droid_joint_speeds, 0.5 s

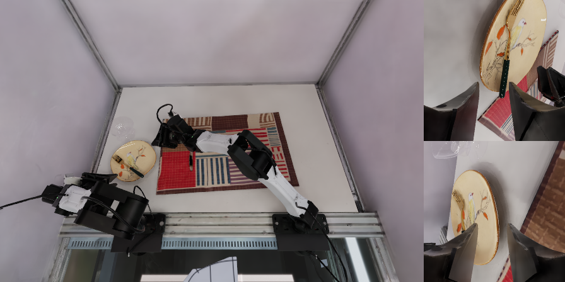R joints 55 144 108 8 -10 55, 337 268 62, 36 81 -47, 29 -58 -76, 35. L joints 74 63 27 -36 42 -10, 157 424 77, 72 3 -69, 68 -23 70, 34. Camera -124 2 860, 51 3 -86, 0 -100 -3

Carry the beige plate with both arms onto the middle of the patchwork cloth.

[0.07, 0.18, 0.19, -0.02, 0.00, 0.02, 0.80, -0.28, 0.93, 0.30, 0.01, -0.01, 0.19, 0.72]
